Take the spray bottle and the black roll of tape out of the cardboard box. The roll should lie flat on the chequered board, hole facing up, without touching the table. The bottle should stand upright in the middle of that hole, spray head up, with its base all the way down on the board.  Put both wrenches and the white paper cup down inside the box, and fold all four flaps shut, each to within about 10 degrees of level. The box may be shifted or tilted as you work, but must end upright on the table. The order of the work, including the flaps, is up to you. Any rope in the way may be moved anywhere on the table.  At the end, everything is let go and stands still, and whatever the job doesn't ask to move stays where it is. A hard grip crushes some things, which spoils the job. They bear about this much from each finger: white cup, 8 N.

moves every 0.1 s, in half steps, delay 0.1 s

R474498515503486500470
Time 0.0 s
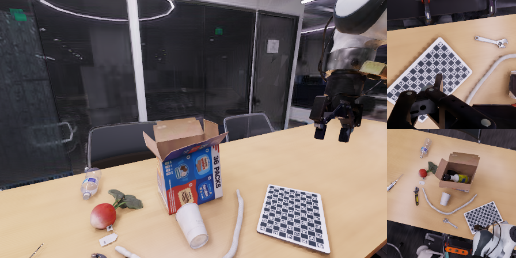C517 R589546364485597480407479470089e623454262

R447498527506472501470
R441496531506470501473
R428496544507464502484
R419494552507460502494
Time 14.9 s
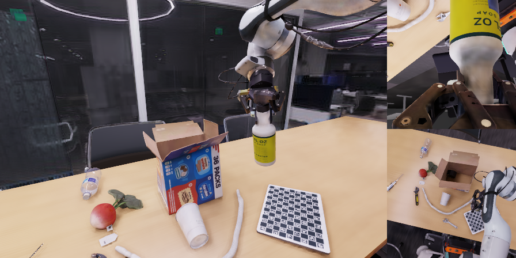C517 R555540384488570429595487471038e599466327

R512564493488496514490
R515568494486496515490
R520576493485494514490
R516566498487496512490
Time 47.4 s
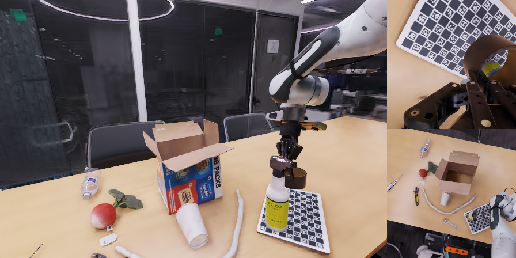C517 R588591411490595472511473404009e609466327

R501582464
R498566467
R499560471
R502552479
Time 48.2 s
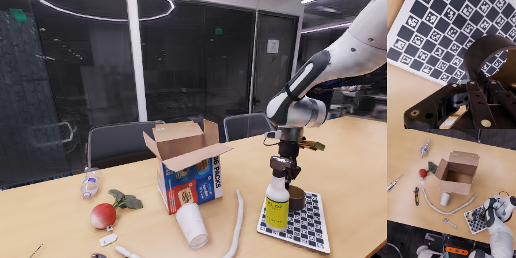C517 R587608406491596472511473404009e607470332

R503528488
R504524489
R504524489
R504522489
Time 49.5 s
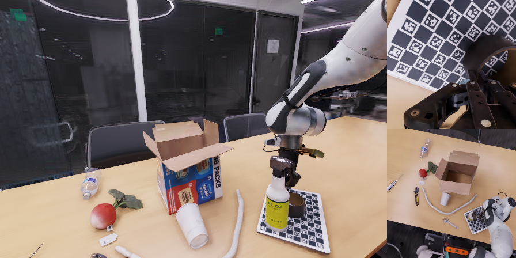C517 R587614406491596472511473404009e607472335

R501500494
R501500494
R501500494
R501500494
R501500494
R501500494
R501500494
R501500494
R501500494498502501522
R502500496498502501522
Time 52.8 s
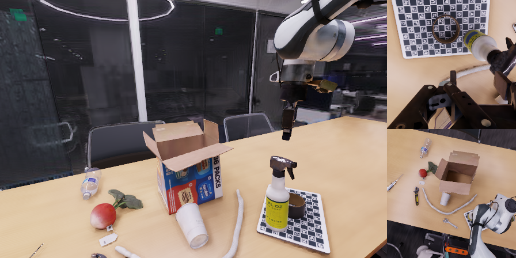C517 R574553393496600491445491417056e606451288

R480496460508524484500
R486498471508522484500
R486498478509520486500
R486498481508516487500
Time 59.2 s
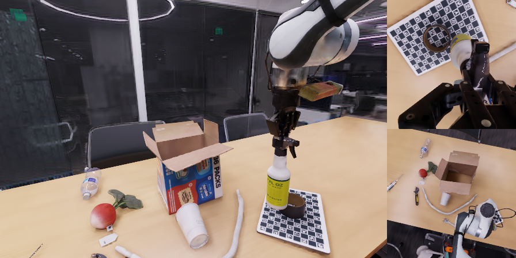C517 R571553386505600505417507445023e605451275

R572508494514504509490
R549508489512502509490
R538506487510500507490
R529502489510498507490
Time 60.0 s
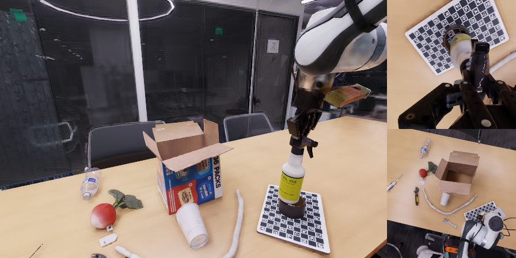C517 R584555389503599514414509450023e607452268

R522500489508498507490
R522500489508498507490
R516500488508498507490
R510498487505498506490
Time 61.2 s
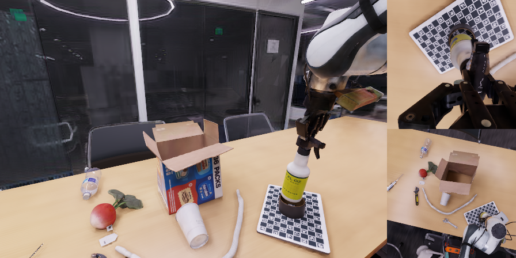C517 R588555388500598518414508450023e608452264

R496502501
R496502501
R495502504
R495502504
R495502504
R495502504
R497502502
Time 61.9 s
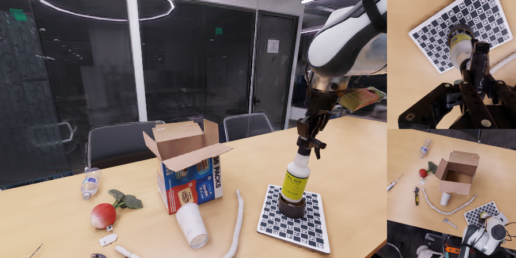C517 R588555387499598518414508450023e608452263

R498502504
R500502503
R500502503
hold
hold
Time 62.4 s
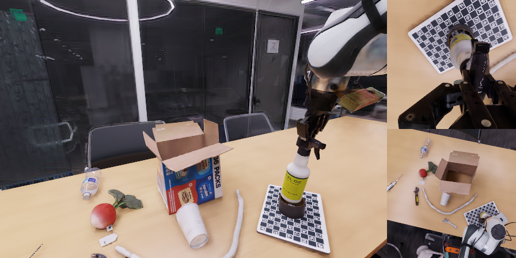C517 R588555387499598518414508450023e608452264

R498498504
R500496503
R500496503
hold
hold
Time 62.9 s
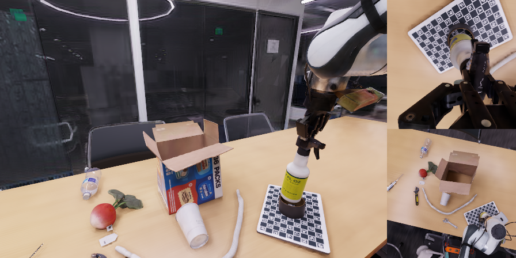C517 R588555388499598518414508450023e608452264

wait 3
R502502499
R504502499
R504508502
R504512505496500498490
R503516508
R503514508
R503510508
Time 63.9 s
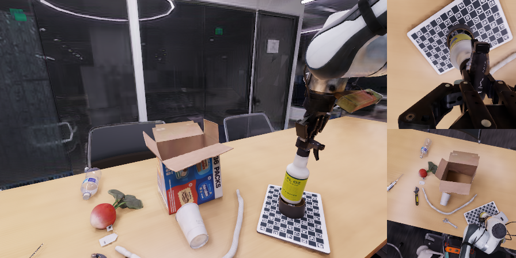C517 R588557388499599516414507450023e608452266

R504504505
R505500504
R505498504
R505498504
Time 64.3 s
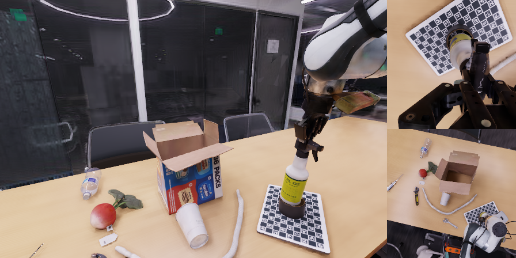C517 R588557389499599516414507450023e608452267

R507498502
R507500502
R506500501
R506500501
R506500501
R506500501
R506500501
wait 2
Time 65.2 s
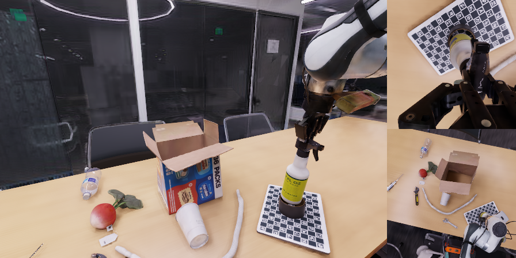C517 R589557389500599516414508450023e607452267

hold
hold
hold
hold
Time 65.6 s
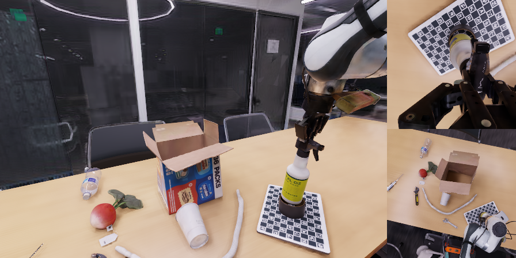C517 R588557389500599516414508450023e607452268

hold
R497506500497500500490
R497510500
R498514497
R499516496494500499490
R501518494
R502518493
R500518497494500499490
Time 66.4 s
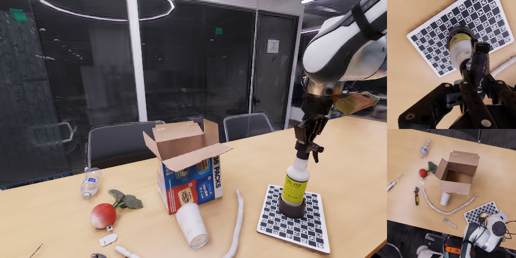C517 R588559389500599514414507450023e607452269

R501520502494500499490
R499520506493500500490
R499518508
R499512508
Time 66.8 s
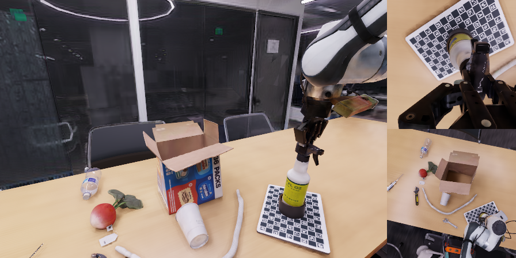C517 R588561389500599513414507450023e607451270

R498508507
R498504504
R498502504
hold
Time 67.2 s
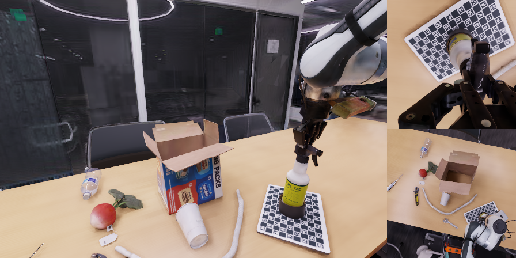C517 R588562389500599512414506450023e607451272

hold
hold
hold
hold
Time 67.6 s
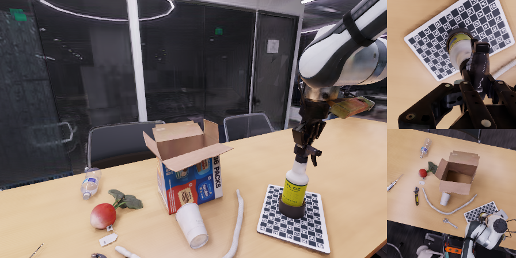C517 R588562390500599511414506450023e607451273

R502498496
R501498494
R501498494
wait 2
R499508508493500498490
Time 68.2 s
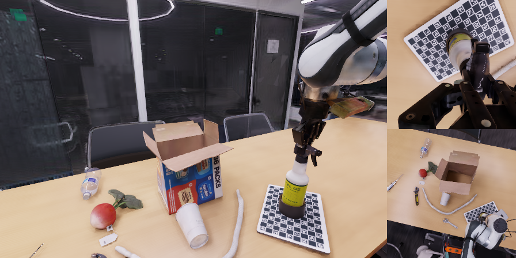C517 R588562390500599511414506450023e607451274

R497518520489500496490
R496526528485500496490
R494532532484502495490
R494534532485502496490
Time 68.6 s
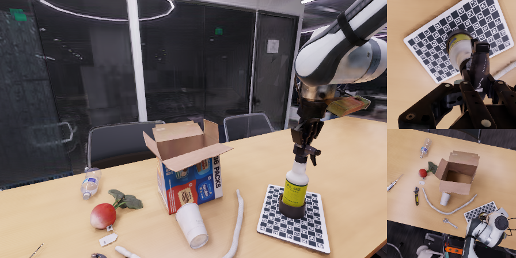C517 R588563392502600506414504449023e607451278

R493528525488502497490
R493524520490502497490
R493518518492502496490
R493516518492502496490
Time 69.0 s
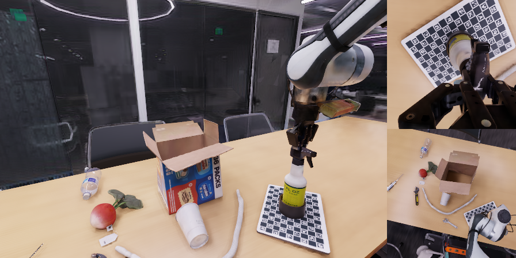C517 R588567395503600500414502449023e606451287

R492516519492504496490
R493518520490504497490
R494514515493502498490
R494512512
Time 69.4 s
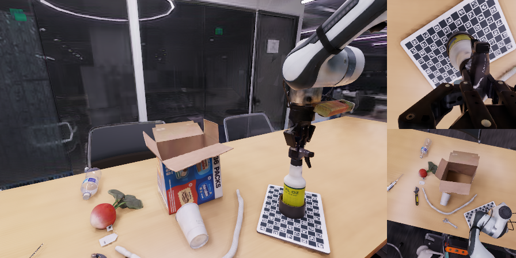C517 R587568396504600497414501449023e606452291

R496508508
R495506504
R495504504
R496504501
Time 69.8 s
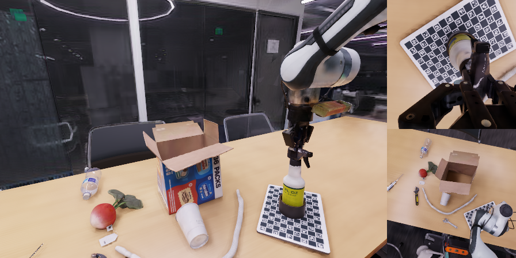C517 R587569397504600496414501449023e606452293

R496504501
R498504501
R498504501
R500504500
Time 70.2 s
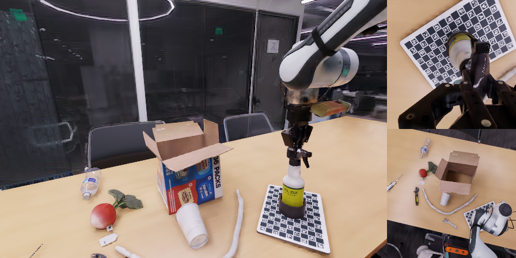C517 R587569397504600496414502449023e606452293

R500504500
R500504500
R500504500
R500504500
R500504500
R500504500
R500504500
R499504498
R499504498500500500533
R499504498500500500533
R499504498500500500532
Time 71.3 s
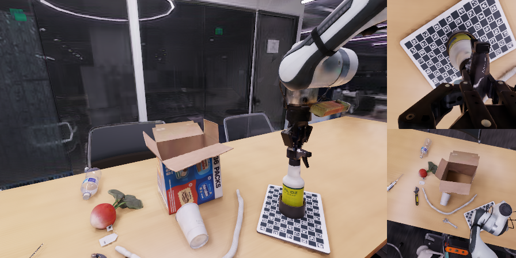C517 R587569397504600495414501450033e606452294

R500500500501500502522
R501492502503500500513
R501488504
R501488504
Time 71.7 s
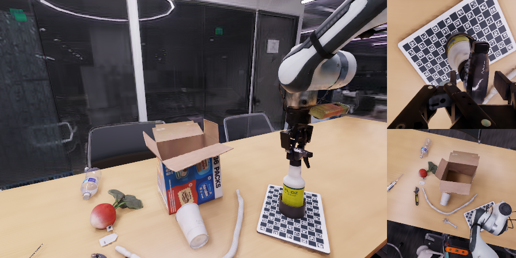C517 R587571397504600494414501450055e606452294

R501490502
R502490499
R502494499
R502496496
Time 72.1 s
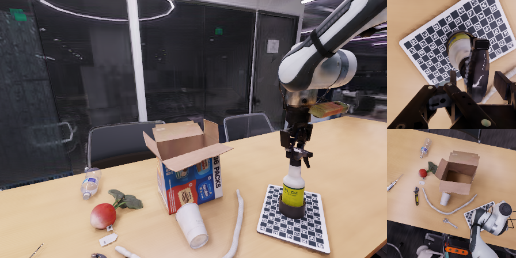C517 R587569398504600496414502450055e606452294

R502500496
R501502494
R501504494
R501504494
R501504494
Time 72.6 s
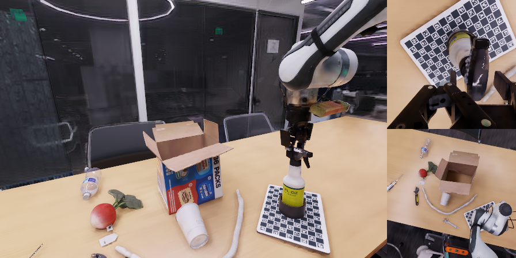C517 R587569398504600496414502450055e606452293

hold
hold
hold
hold
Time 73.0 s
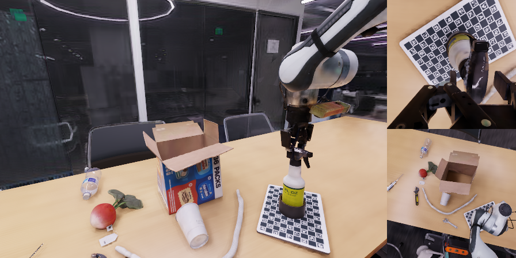C517 R587569397504600496414502450055e606452292

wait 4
R498454501
R497408500
R479400476500490500481
R464406452498482501481
R454436442497478502485
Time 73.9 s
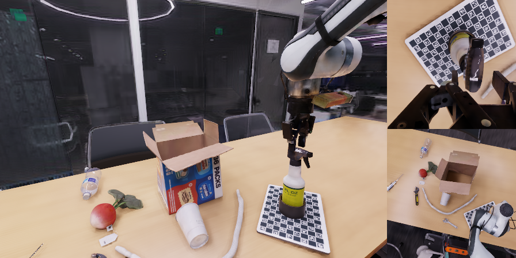C517 R586557395506600498416504447039e606451286

R441466427495474504495
R436488418495470504500
R434498407495468506500
R447500422495474506500
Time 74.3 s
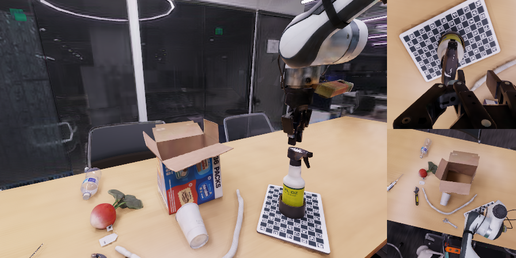C517 R578555387506600499422504437036e606451277

R447502422496472505500
R446506421496470505500
R438510417496466505500
R436522413496462505500
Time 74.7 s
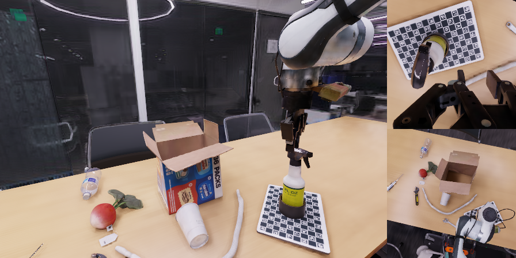C517 R571556375506600498433503426036e607452269

R435532416499462506500
R441536424499462506500
R444548432500464507500
R448558437500462507500
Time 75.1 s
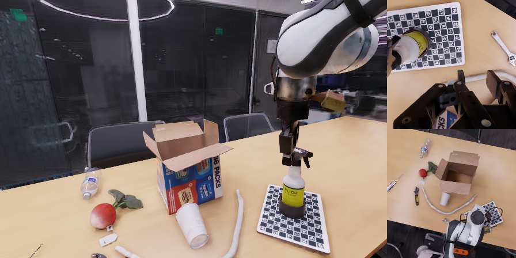C517 R564561366506600499446502416036e608452264

R450564443499464508500
R452572446498464507500
R454578452498464507500
R454582455498464507500
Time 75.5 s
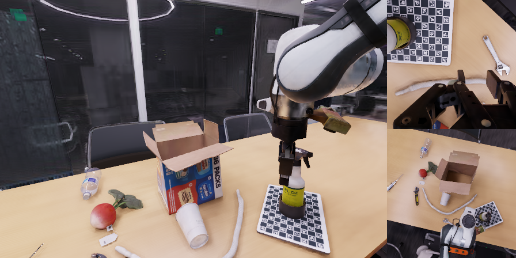C517 R559571358505600500461502408036e608452264

R459568465496472505500
R458570467496472505500
R455574466495472506500
R450584463495468506500
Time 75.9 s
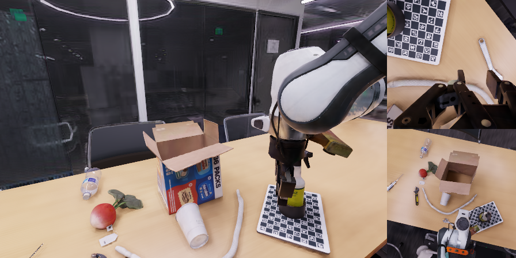C517 R556581353504600502474503403036e607452267

R456570468495474506500
R455574466495474506500
R454576465495472506500
R451582461495470506500
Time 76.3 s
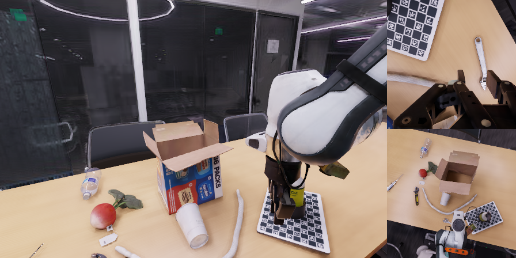C517 R552592348503600502489502401036e604451275

R457572465494474505500
R459566468494476505500
R463558473495478504500
R465552476495480504500
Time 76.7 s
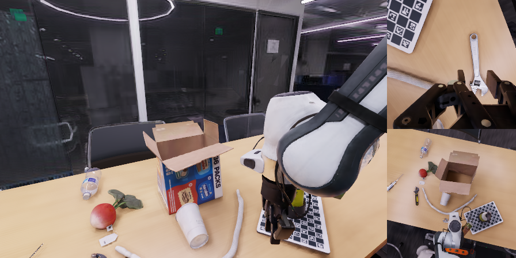C517 R548601343501600501499501400036e600451282

R467548479497482502500
R472540483497484502500
R475536486497486500500
R476530488497488500500
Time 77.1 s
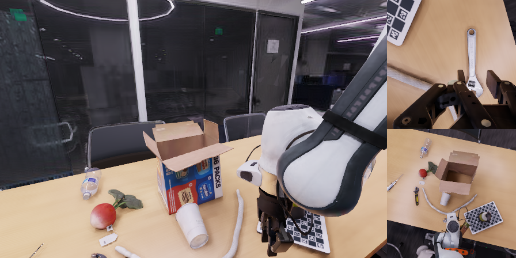C517 R547606341501600501505501400036e598452287

R477528489498488501500
R476526491498492501500
R476526491498492501500
R478522491498494501500
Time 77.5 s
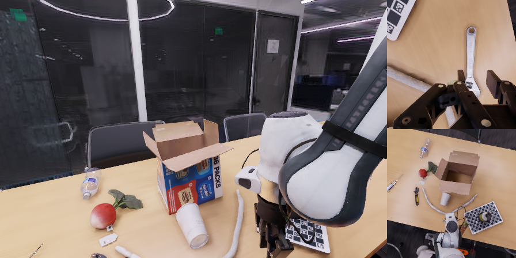C517 R546608340501600501510501401036e596453290

R480516493
R482512496
R483508498
R483508498
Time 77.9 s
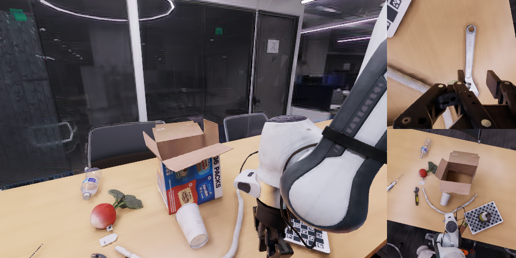C517 R545610339501600501512501401036e596453292

R483508498
R484506499
R487504500
R488502501
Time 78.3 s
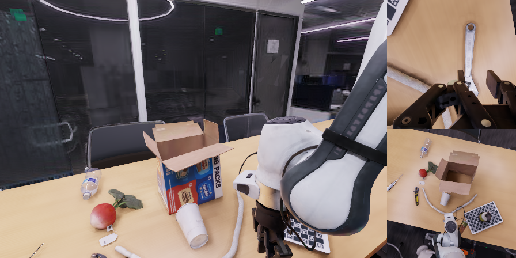C517 R544610339500600501512501401036e595453293

R494500502
R496500501
hold
hold
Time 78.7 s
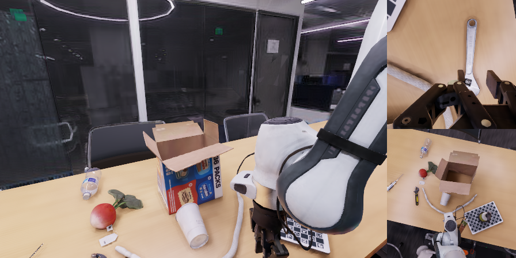C517 R543611339500600500512500401036e595454295

hold
R504498499
R504498499
R504498499
R504498499
R504498499
R504498499
R504498499
R504498499
R504498499
R504498499
R504498499
R504498499
R504522499
R503542498
R502546499
R493556498
